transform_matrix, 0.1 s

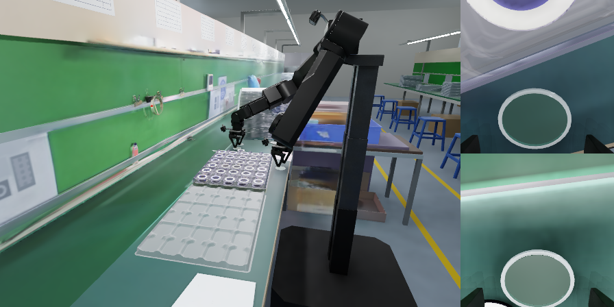R 478 -267 25, 0 1 -100, -13 -99 -1, 61. L 196 1 30, 1 1 -100, -34 -94 -1, 60. Camera 113 1248 472, 25 -92 -31, -97 -26 0
right matrix: 0.991 -0.131 0.004 0.478 -0.131 -0.991 0.007 -0.267 0.003 -0.008 -1.000 0.025; gripper: 0.061
left matrix: 0.941 -0.340 0.008 0.196 -0.340 -0.941 0.008 0.001 0.005 -0.010 -1.000 0.030; gripper: 0.060

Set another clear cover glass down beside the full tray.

right matrix: 0.991 -0.130 0.004 0.478 -0.130 -0.991 0.006 -0.267 0.003 -0.007 -1.000 0.025
left matrix: 0.940 -0.340 0.000 0.196 -0.340 -0.940 0.004 -0.001 -0.001 -0.004 -1.000 0.028; gripper: 0.061
